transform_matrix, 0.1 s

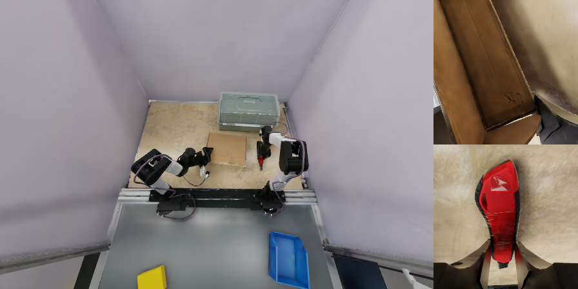R 257 -298 14, 6 -1 -100, -8 -100 1, 33. L 260 55 63, 37 -82 -44, -18 40 -90, 90. Camera -160 20 978, 47 -1 -88, 0 -100 2
right matrix: 0.995 -0.076 0.062 0.257 -0.075 -0.997 -0.013 -0.298 0.063 0.008 -0.998 0.014; gripper: 0.033
left matrix: -0.913 -0.175 0.367 0.260 -0.407 0.401 -0.821 0.055 -0.003 -0.899 -0.437 0.063; gripper: 0.090

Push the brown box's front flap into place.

right matrix: 0.996 -0.068 0.050 0.255 -0.068 -0.998 -0.006 -0.298 0.050 0.003 -0.999 0.015; gripper: 0.000
left matrix: -0.915 -0.184 0.358 0.258 -0.402 0.406 -0.821 0.055 0.006 -0.895 -0.446 0.058
